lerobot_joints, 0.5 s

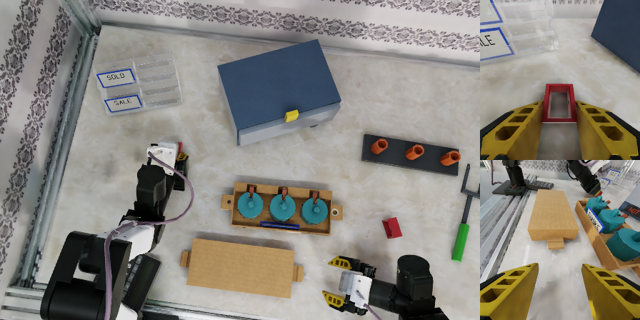R joints 15 66 10 3 -54 -52, 162 -125 51, 14 86 -48, 99 -12 8, 58. L joints -4 106 30 44 -2 -2, 410 284 18, 84 -2 -55, -2 -100 0, 38. Camera 188 83 946, 24 3 -97, 13 -99 0
{"right_j1.pos": 15.2, "right_j2.pos": 65.7, "right_j3.pos": 9.8, "right_j4.pos": 2.6, "right_j5.pos": -53.6, "right_j6.pos": -51.9, "right_grip.pos": 62, "left_j1.pos": -4.3, "left_j2.pos": 106.1, "left_j3.pos": 29.5, "left_j4.pos": 43.8, "left_j5.pos": -1.7, "left_j6.pos": -1.9, "left_grip.pos": 40}

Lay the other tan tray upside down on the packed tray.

{"right_j1.pos": 15.2, "right_j2.pos": 65.7, "right_j3.pos": 9.8, "right_j4.pos": 2.6, "right_j5.pos": -53.6, "right_j6.pos": -51.9, "right_grip.pos": 61, "left_j1.pos": -4.2, "left_j2.pos": 108.3, "left_j3.pos": 29.0, "left_j4.pos": 48.4, "left_j5.pos": -2.5, "left_j6.pos": -2.4, "left_grip.pos": 0}
